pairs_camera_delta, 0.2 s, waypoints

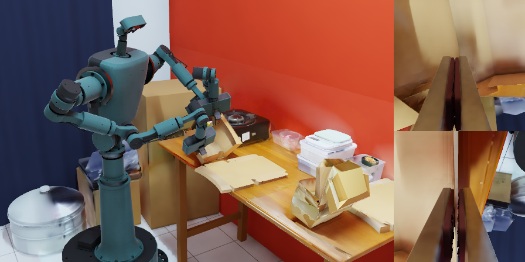R 0 99 2003, -9 52 85, -85 41 -33, 1. L 85 -40 2043, 5 75 66, -93 27 -24, 0. Camera 843, 0 -94 -34

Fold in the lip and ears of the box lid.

R: position x=+1 y=+3 z=-3 rotation rx=-0.6 ry=-0.6 rz=+0.1 grip=-1 | L: position x=-1 y=+2 z=+3 rotation rx=+2.1 ry=+0.7 rz=+0.8
